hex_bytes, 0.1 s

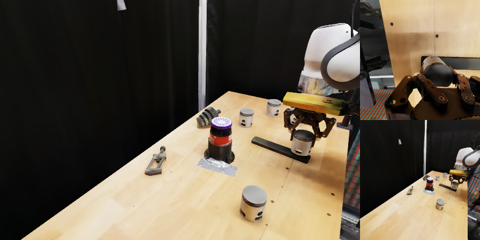R 390 407 581, 2 100 -4, -77 4 64, 58. Camera 475, -1 48 88, 100 3 0

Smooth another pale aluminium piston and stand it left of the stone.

8057FA822800800800CCF
